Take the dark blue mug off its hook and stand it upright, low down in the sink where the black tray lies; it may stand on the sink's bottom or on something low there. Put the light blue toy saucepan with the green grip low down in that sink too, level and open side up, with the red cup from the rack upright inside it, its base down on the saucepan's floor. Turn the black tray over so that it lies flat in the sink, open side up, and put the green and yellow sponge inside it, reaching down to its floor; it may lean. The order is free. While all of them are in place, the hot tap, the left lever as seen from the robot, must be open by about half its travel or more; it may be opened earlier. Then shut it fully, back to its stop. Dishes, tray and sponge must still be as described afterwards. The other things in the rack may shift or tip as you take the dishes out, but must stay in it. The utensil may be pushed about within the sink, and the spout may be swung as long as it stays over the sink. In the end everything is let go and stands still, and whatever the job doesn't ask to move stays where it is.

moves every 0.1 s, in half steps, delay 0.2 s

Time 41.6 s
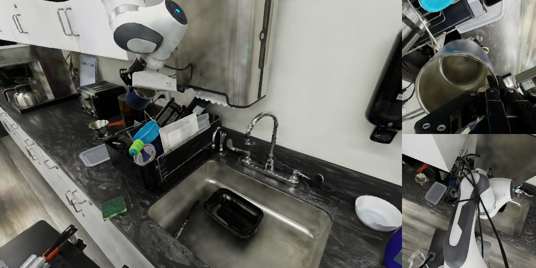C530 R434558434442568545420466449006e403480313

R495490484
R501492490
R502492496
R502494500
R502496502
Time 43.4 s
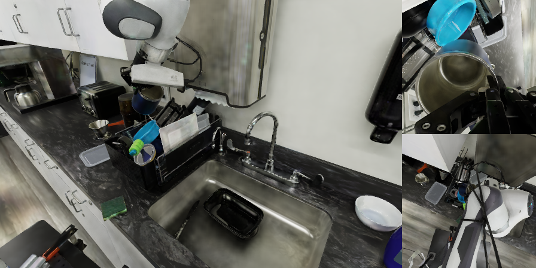C530 R445556415452577542415471456005e393478306

R543512431479512487494
R545514427477514484494
R552518419475516482494
R541514435479514487494
R542524437479514485494
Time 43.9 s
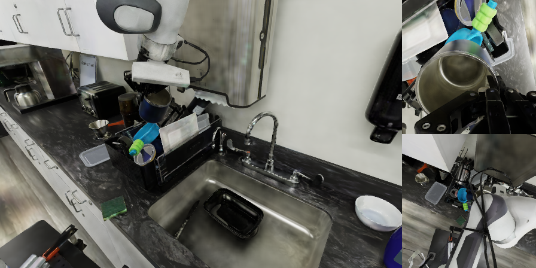C530 R453558403461585536410474464005e389477304

R544536437477514482494
R553548431473516480494
R546540449479516481494
R545552457479516479494
R545564463480516477494
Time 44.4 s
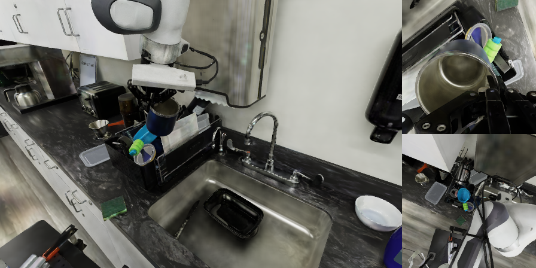C530 R461562390469591528407477472005e386477303

R547578461476518474494
R538564471481514479494
R534568478481514479494
R535576482481514479494
R537588484480514477494
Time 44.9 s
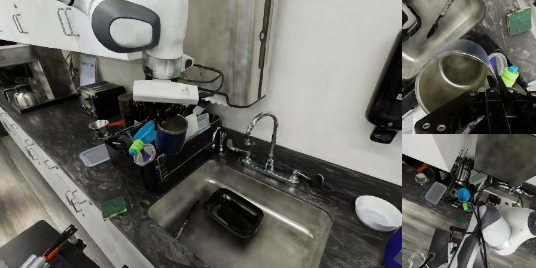C530 R466573382479596519403482481005e386477303

R533574492483510481494
R530578496483510483494
R532582498485510481494
R534592496483510481494
R530576502487508483494
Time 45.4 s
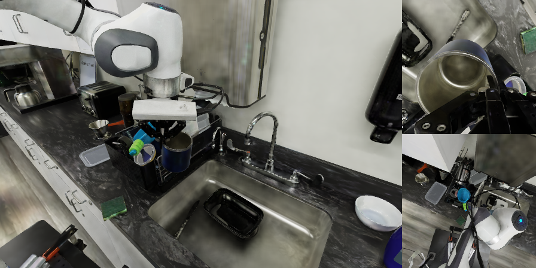C530 R469587378487599511401489488005e388478305

R526580506489506485494
R526584508491506485494
R526594508491506485494
R519576511495504488494
R515580517497504490494
